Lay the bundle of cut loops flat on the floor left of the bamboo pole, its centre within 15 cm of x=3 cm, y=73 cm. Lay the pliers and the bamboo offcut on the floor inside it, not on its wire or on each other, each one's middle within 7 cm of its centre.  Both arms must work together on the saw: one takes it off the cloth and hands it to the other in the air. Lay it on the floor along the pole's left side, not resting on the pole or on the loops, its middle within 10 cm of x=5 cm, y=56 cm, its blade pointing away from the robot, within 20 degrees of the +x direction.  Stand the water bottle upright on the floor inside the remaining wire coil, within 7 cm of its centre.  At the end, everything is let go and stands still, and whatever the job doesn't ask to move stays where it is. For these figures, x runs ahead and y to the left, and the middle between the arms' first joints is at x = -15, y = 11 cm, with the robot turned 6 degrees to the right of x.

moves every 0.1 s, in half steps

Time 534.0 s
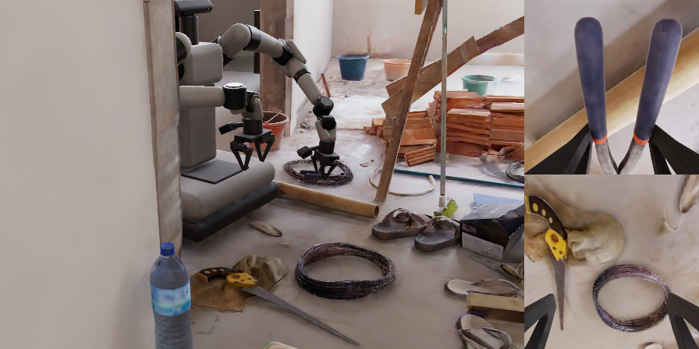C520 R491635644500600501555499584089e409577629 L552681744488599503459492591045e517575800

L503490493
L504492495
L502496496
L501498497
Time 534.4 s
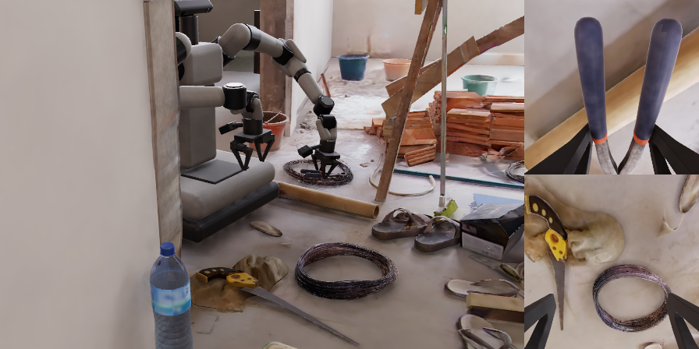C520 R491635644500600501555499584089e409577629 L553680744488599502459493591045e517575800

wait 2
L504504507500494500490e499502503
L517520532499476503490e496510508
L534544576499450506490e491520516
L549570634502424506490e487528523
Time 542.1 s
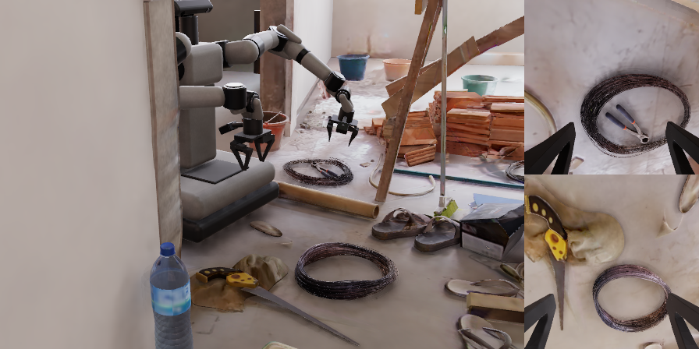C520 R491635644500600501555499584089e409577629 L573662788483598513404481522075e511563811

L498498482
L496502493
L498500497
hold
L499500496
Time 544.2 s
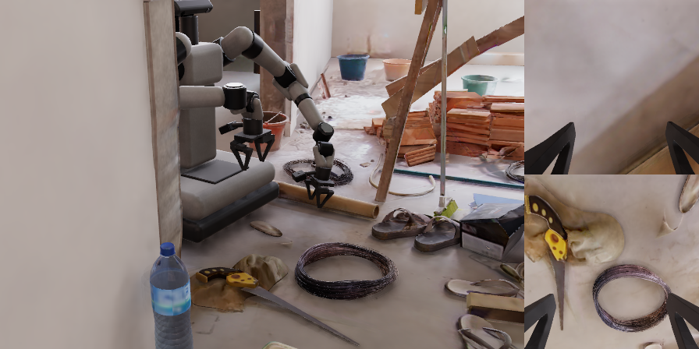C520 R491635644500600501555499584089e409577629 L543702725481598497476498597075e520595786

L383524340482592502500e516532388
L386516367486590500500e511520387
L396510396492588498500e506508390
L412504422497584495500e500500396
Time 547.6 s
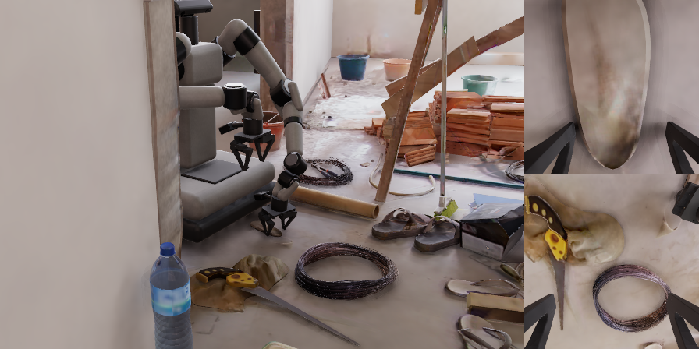C520 R491635644500600501555499584089e409577629 L509714697489598515576498565075e517602746

L494500494
L494500494
L494500494
L495500496
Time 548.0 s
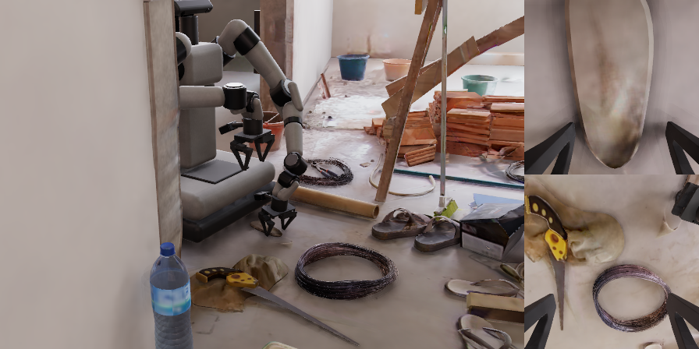C520 R491635644500600501555499584089e409577629 L509714696489598514576499565075e517602746

L496500498
hold
L497500499500500500460
L500500500499500498460
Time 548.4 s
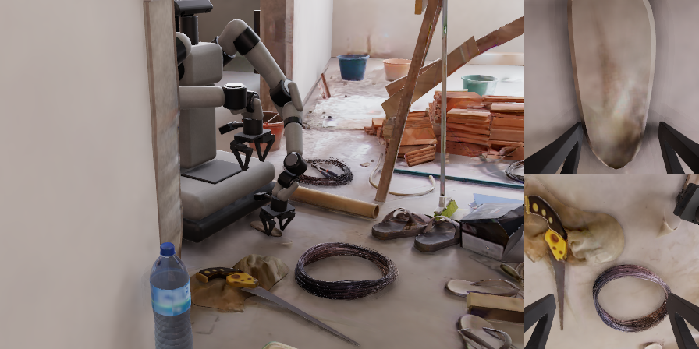C520 R491635644500600501555499584089e409577629 L509714696489598514576500565055e517602746

L500500500499500498460
L500500500500500500460
L501500502500500500460
L501500502500500500460
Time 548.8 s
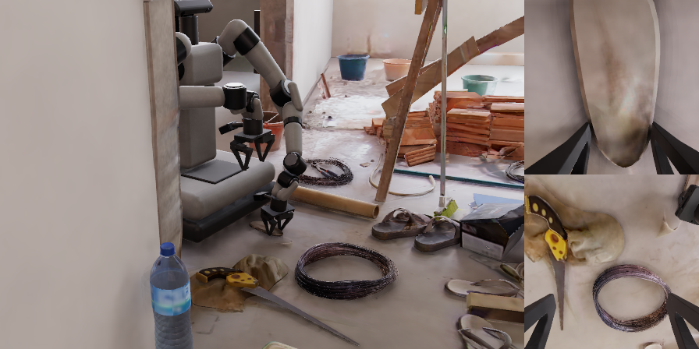C520 R491635644500600501555499584089e409577629 L509714695489598513576500565048e517602746

L504498502
L508494504
L515496504
L519496504
L521496503
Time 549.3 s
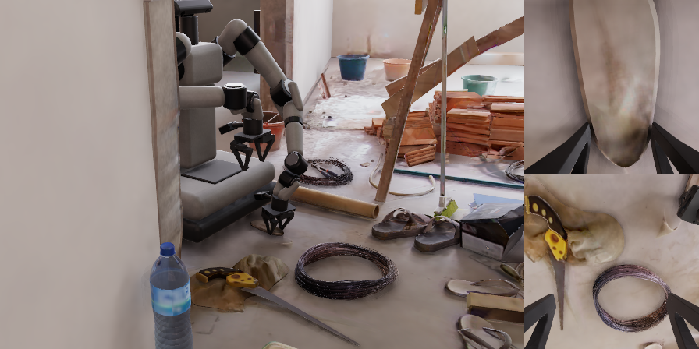C520 R491635644500600501555499584089e409577629 L510714696488598513575501566048e517602746

L523498502
L520498501
L513498501
L512498499
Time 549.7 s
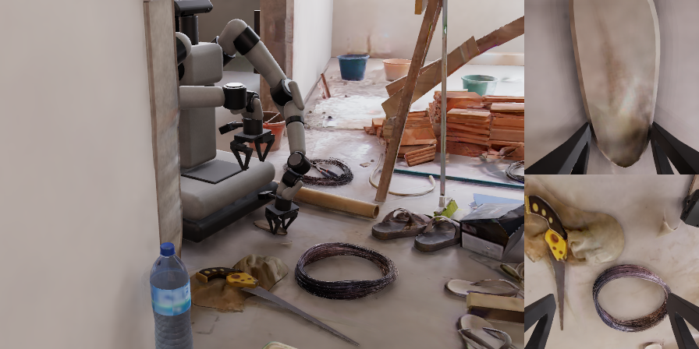C520 R491635644500600501555499584089e409577629 L512714697488598513575500566048e517601746

L514498500
L517498500
L513496498
L508496494
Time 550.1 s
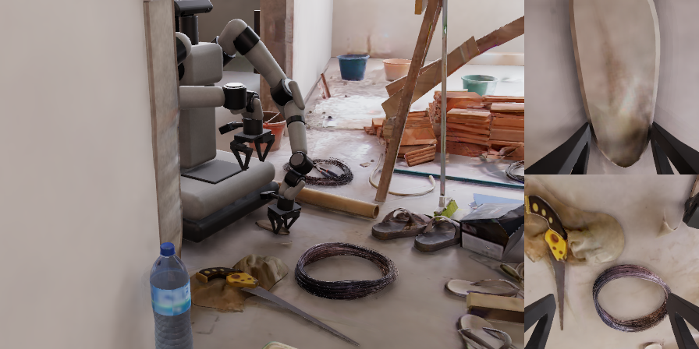C520 R491635644500600501555499584089e409577629 L514714698488598513575500566048e518601746

L504496495
L504498495
L503498498
L502498496
L503498498
L503498498
hold
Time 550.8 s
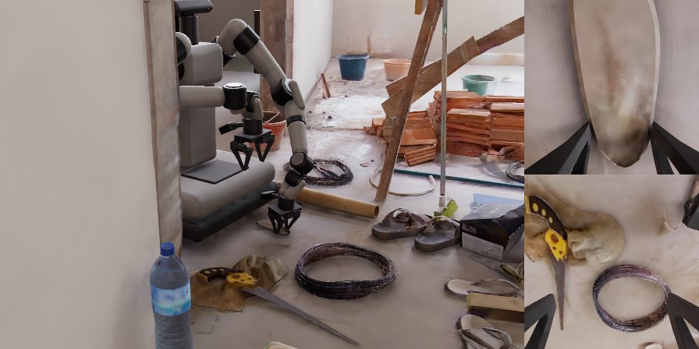C520 R491635644500600501555499584089e409577629 L515714697488598513575500566048e518601746

hold
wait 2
L501476502
L502452503
L518442524502484506490
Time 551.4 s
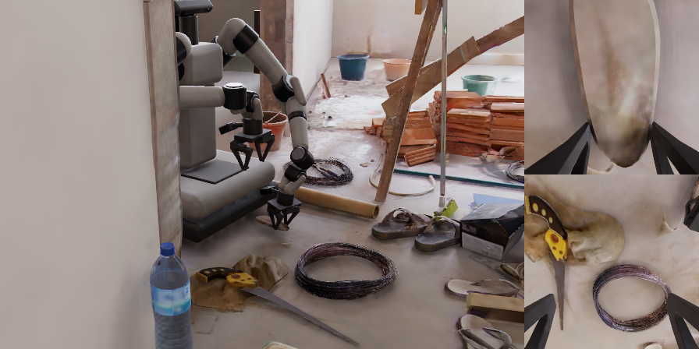C520 R491635644500600501555499584089e409577629 L514708696486598511575503566048e520597748

L537448552504470509490
L548456571506462513490
L550458570506462513490
L543456560504462514490
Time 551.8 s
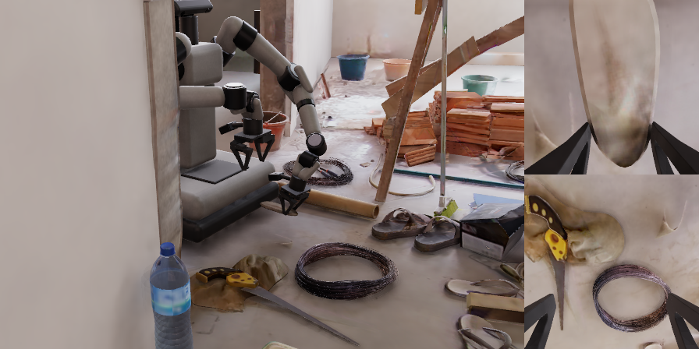C520 R491635644500600501555499584089e409577629 L522699707473596509555508583048e524590759

L538456561503464515490
L538456564504462514490
L540456563504462514490
L537456562504462517490
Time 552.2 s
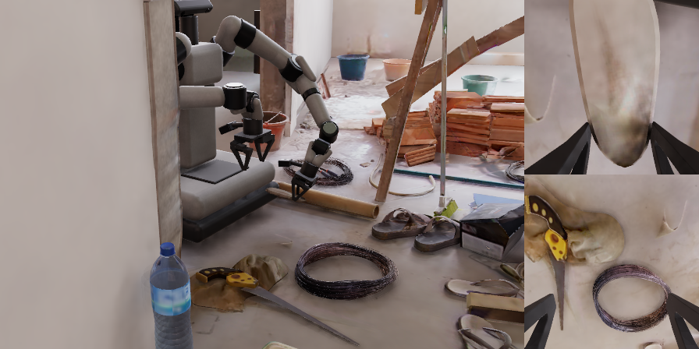C520 R491635644500600501555499584089e409577629 L528690717461592501531512594048e525583769

L540456563504462517490
L543458568506462516490
L543458568507462514490
L541458564506462516490
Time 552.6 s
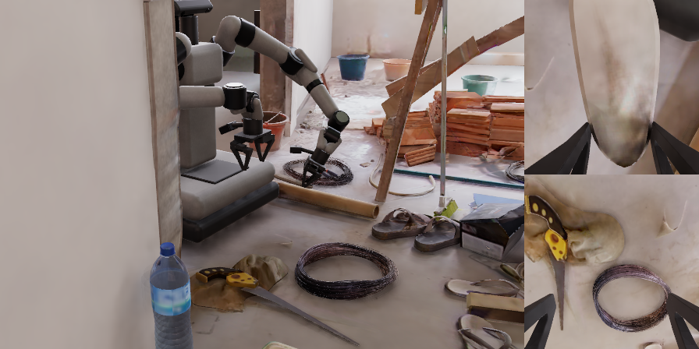C520 R491635644500600501555499584089e409577629 L536681728451587491504512599048e525579776

L539458565506462516490
L540458567506462516490
L539458565506462516490
L535460563504464514490
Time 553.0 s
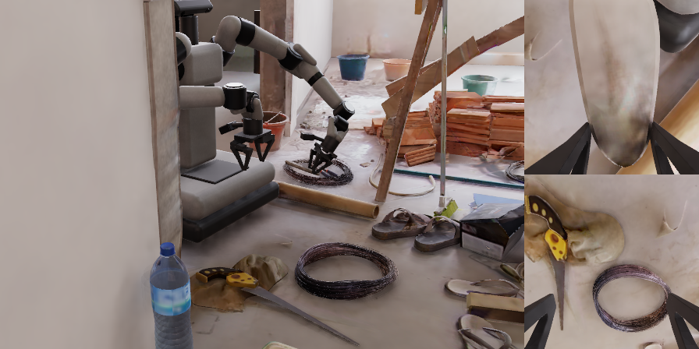C520 R491635644500600501555499584089e409577629 L543673738446581478476510597048e524575782

L533462560504466514490
L525472548503474512490
L518480541504480509490
L504492524503490505490
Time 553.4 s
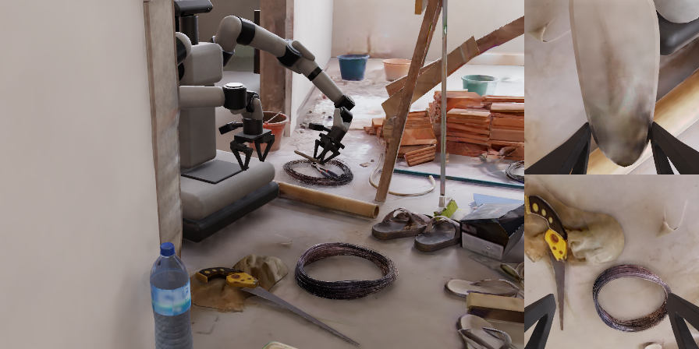C520 R491635644500600501555499584089e409577629 L549667746445578470460507591048e523573786

L499500513
L497502507
L496502505
L496502505
L496502505
L496500505
L497502507
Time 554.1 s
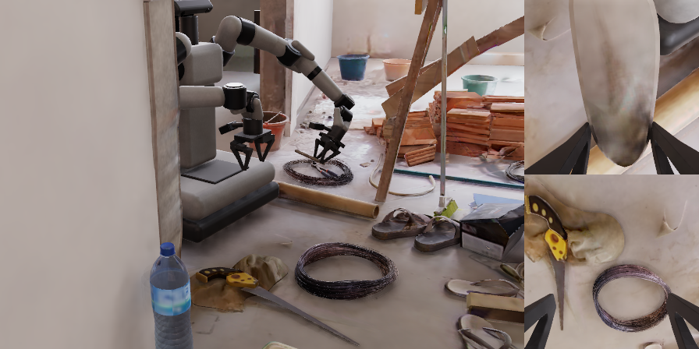C520 R491635644500600501555499584089e409577629 L549666747445578470459506591048e522573786

L498500504
hold
hold
hold
L501508504499492503490e499508503
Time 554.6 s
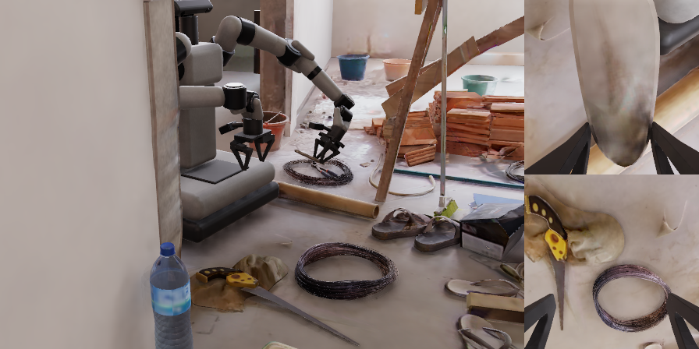C520 R491635644500600501555499584089e409577629 L549667747445578470459506591048e522573786

L506530523500470507490e494518516
L514562560505438511490e485534534
L523592610511410512490e475542553
L526610668521394510490e467544563
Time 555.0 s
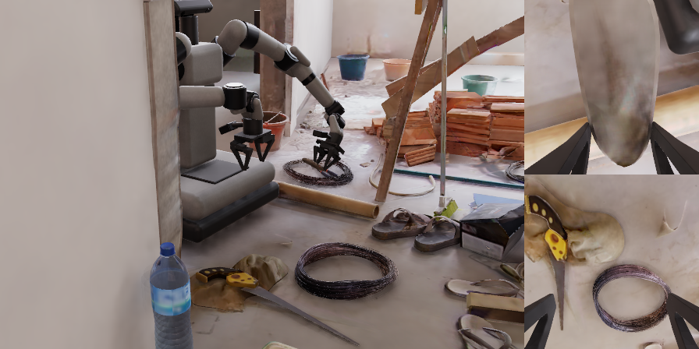C520 R491635644500600501555499584089e409577629 L552679759458575450423499563048e519579794

L520618723534386508490e460540566
L505610769545384503490e457532565
L483588801552392499490e455522559
L460556806558408497490e460514551
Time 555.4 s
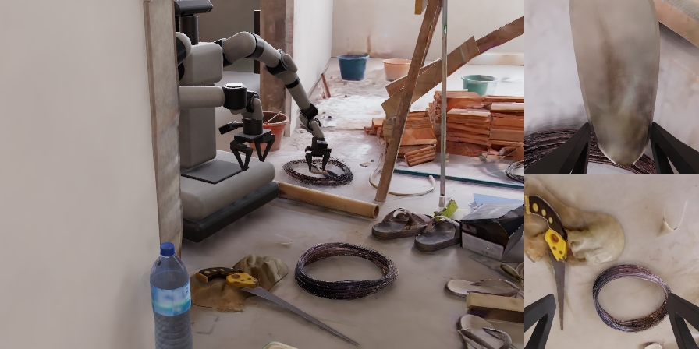C520 R491635644500600501555499584089e409577629 L552699810495590456401489489048e511585805

L451524779557426495490e466506539
L457500719547446495490e476500528
L476490637530468494490e487500516
L490492560512488497490e494500506
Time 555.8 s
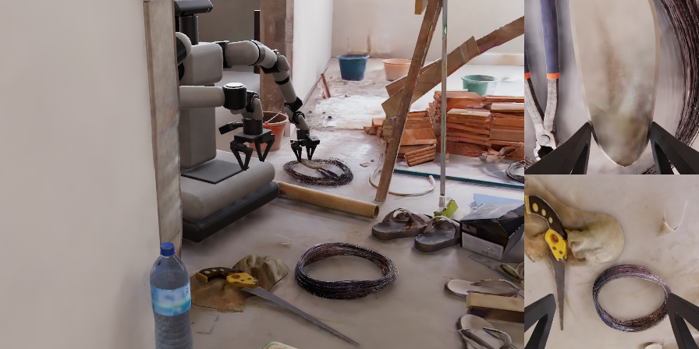C520 R491635644500600501555499584089e409577629 L544700847506598483410498456048e507585811

L502496518505496497490
L507500503
L506500501
L506500498
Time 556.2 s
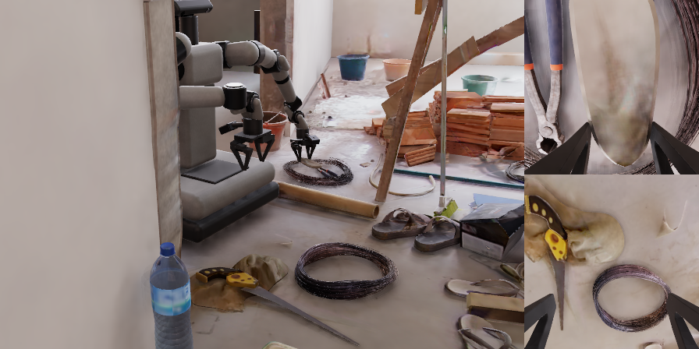C520 R491635644500600501555499584089e409577629 L544700848507598484411499455048e507585811

L504500499
L506500501
hold
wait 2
L506506498e501512497
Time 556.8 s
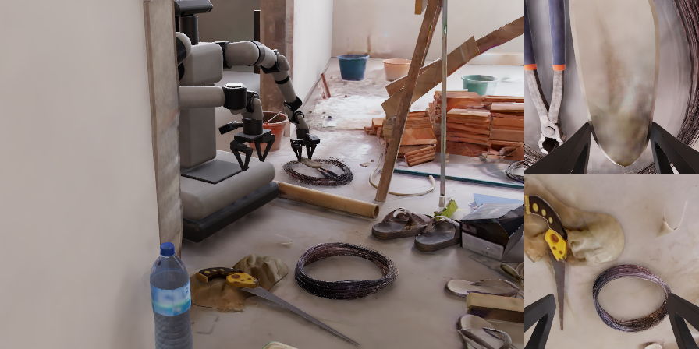C520 R491635644500600501555499584089e409577629 L545700848508598484411500455048e507587811

L516528494499504498490e500538493
L518552491e497570485
L493572493e491588480
L457578500499500510490e484586480
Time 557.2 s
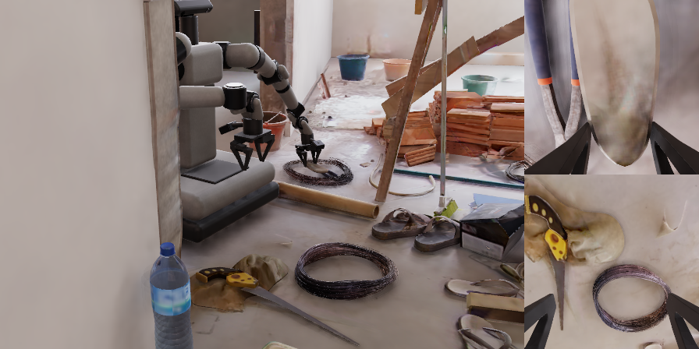C520 R491635644500600501555499584089e409577629 L551706849512598485411504455048e507595808

L454560500498498508490e486560486
L467530498497498507490e491528494
L484510498
L491502501
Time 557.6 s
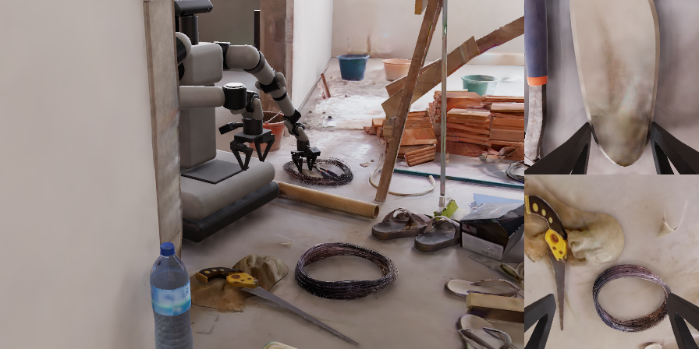C520 R491635644500600501555499584089e409577629 L546714848509598484411501454048e505603806

L494500502
L492502498
L494502499
L494500499
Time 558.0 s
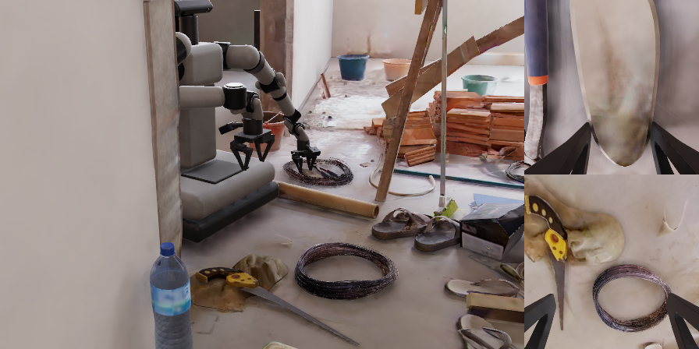C520 R491635644500600501555499584089e409577629 L546713848509598484411500454048e505603806

hold
hold
hold
hold
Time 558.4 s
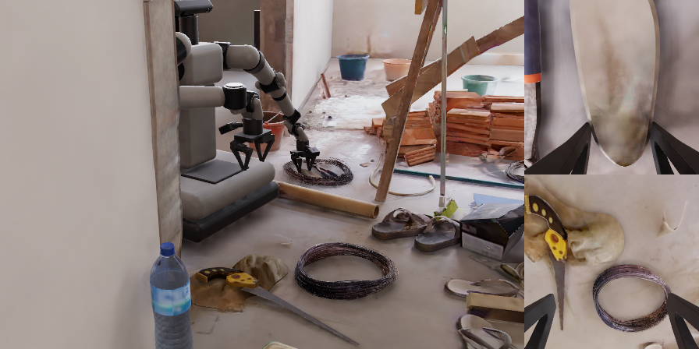C520 R491635644500600501555499584089e409577629 L545714849508598484411500454048e505603806

L502500499500500500516
L502500499500500500516
L500500500500500500515
hold
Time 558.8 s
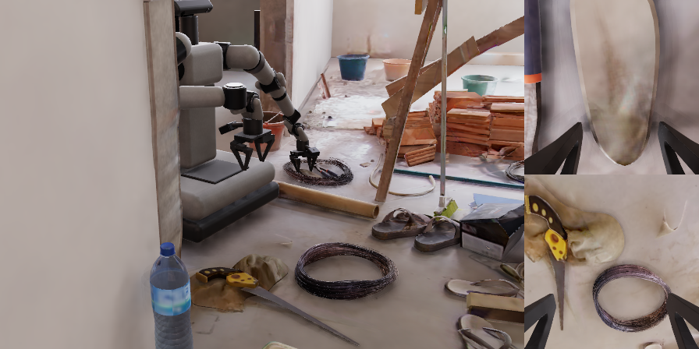C520 R491635644500600501555499584089e409577629 L545714849508598484411500454062e505603807

hold
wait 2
L500478500
L500456500
L507434503506506498500
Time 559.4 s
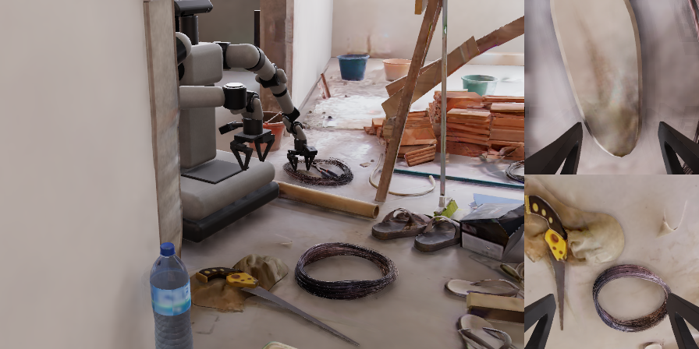C520 R491635644500600501555499584089e409577629 L542710847505598483410497456062e505596808

L517422503509510496500
L507434488513520501500
L497452478516528506500
L492462467517534508500
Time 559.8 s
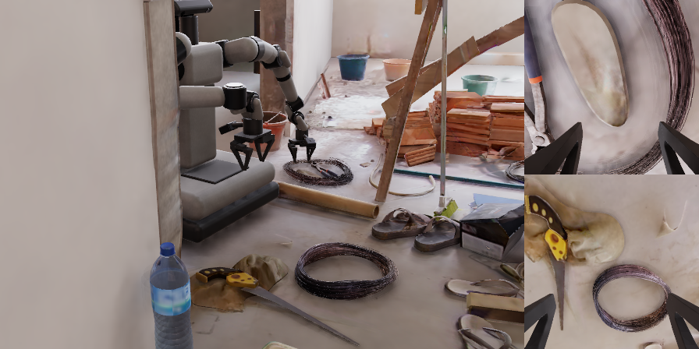C520 R491635644500600501555499584089e409577629 L540699844499600491405497470062e507579810

L492464462517534508500
L490464463517534508500
L493460468519536507500
L492462467518536505500
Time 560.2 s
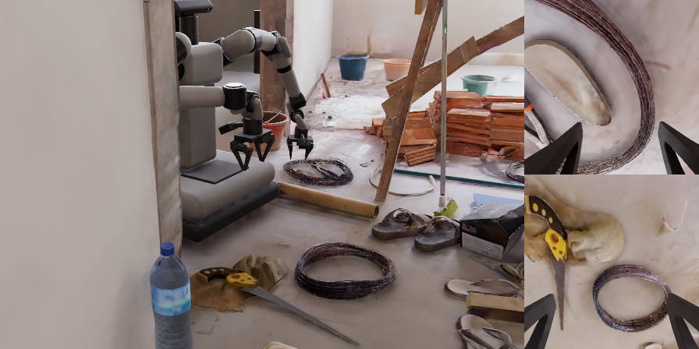C520 R491635644500600501555499584089e409577629 L536694836491599505401491494062e507567811

L491464465516536506500
L489466466517534508500
L488464467518534509500
L484466465518534509500
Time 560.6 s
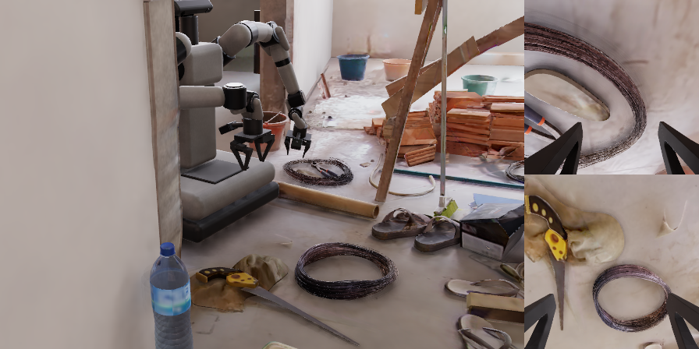C520 R491635644500600501555499584089e409577629 L533688830488598518402485515062e504559811

L484466465518534509500
L484466465518536509500
L484466465517536510500
L482466466517534510500
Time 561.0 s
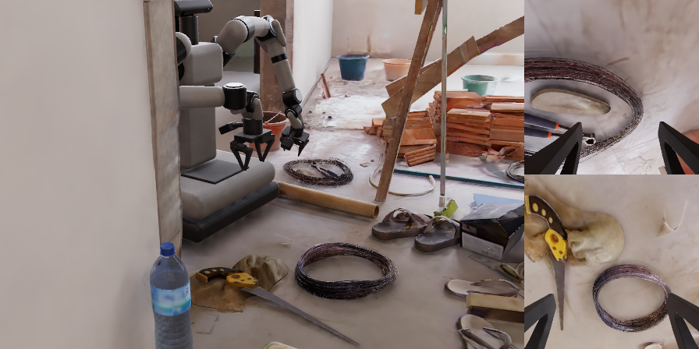C520 R491635644500600501555499584089e409577629 L528682821487593535412473539062e501553812

L483466468518534509500
L481466465518534509500
L483466463518534509500
L484466465518534509500
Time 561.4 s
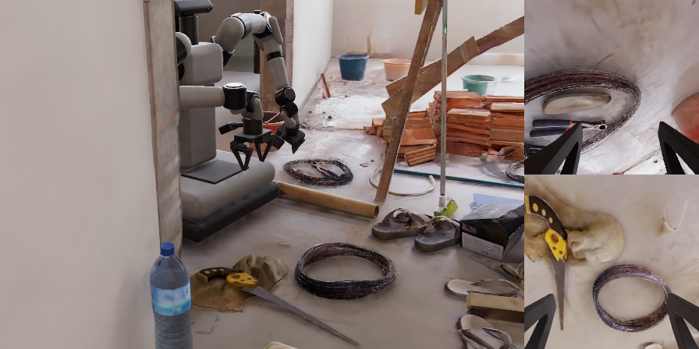C520 R491635644500600501555499584089e409577629 L524676815490587548424462553062e498551812

L485468464518534509500
L483468461517536510500
L482470459517536510500
L484470458517536510500
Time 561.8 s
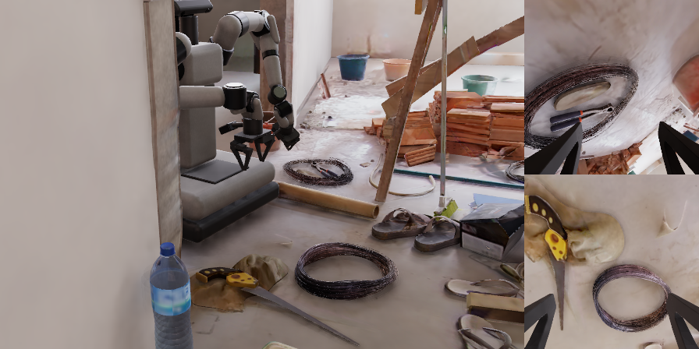C520 R491635644500600501555499584089e409577629 L521669809497579561442449563062e497549812

L484470458517536510500
L485472460516534509500
L484474462516532509500
L487480470511524509500
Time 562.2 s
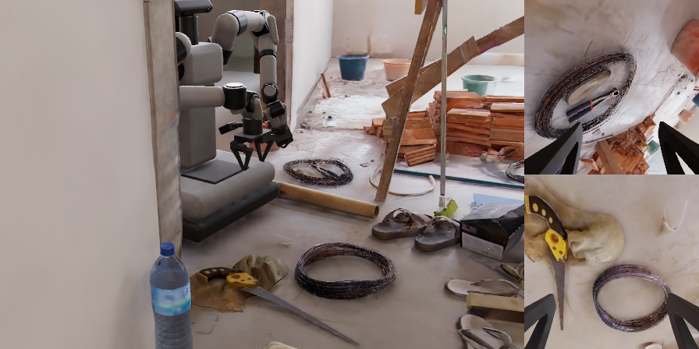C520 R491635644500600501555499584089e409577629 L516663802508571570463437568062e497549812

L493484476507518507500
L499490488504510502500
L498498494
hold
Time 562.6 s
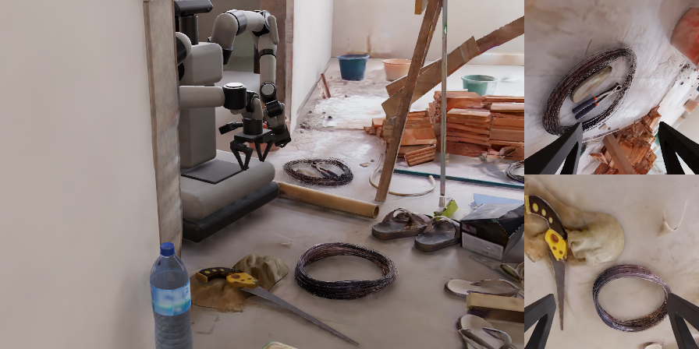C520 R491635644500600501555499584089e408577629 L516662800510570571468435569062e497549811

hold
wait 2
R500500500500548500484
R500500500501594502484
R493502497499612503492
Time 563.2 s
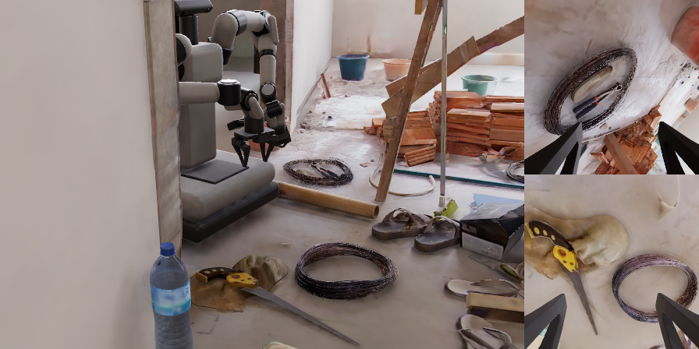C520 R493634644501600501585498553072e404573629 L516662800511570571468435569062e497549811

R492506496501614504500e475448510
R491506504502610503500e496458508
R498492497498612501500
R509482496496612498500
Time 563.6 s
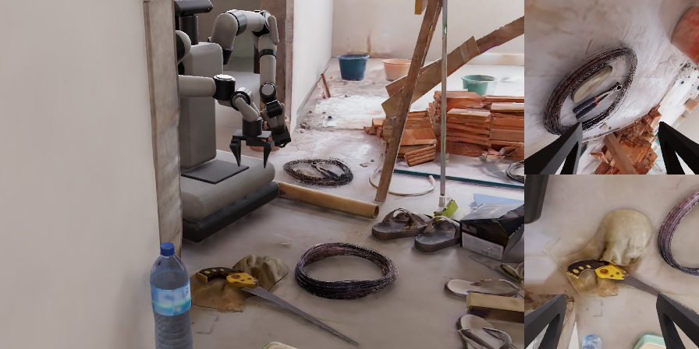C520 R491635642500600500596500472073e403568630 L516662800511570571469435569062e497549811

R505498511502610499500
R506500516503562501500e542506498
R509492511501514497500e519488499
R511488495
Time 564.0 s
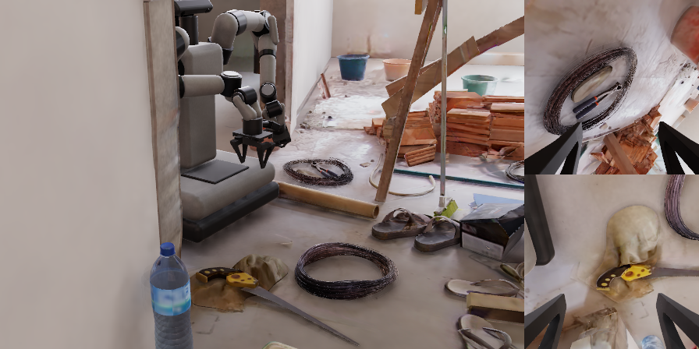C520 R491635645500600502580501439073e409570630 L516662800511570571469435569062e497549811

R503496493
hold
R501498497
hold
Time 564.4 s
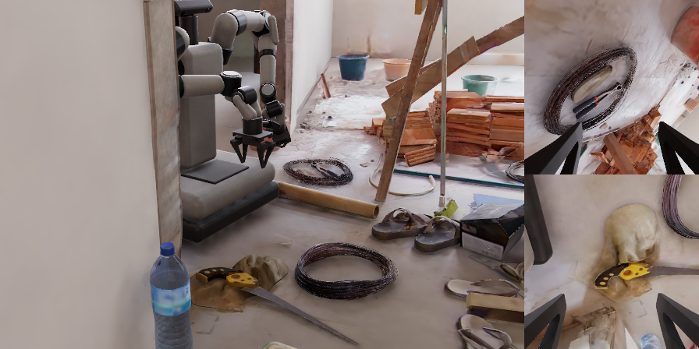C520 R491635644501600501580500439073e409570630 L516662800511570571469435569062e497549811

hold
R504500495e502502499
R513504487499506496500e504506499
R524510479500512493500e511512498
R534518468503518491500e515520497
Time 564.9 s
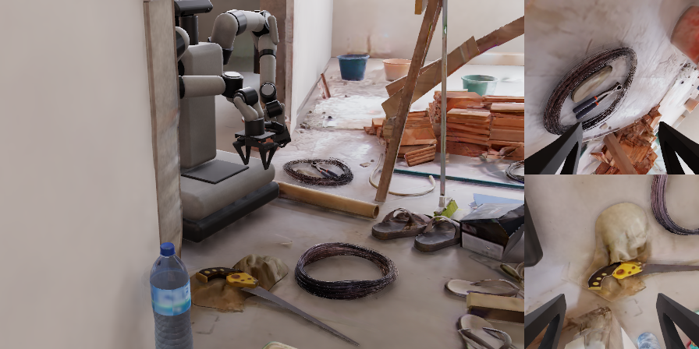C520 R495635640505600500577496436073e410571630 L516662800511570571469435569062e497549811

R544520461503522486500e519528497
R550524449502528484500e522534497
R551530444503532483500e528540498
R553534435503538483500e529544500
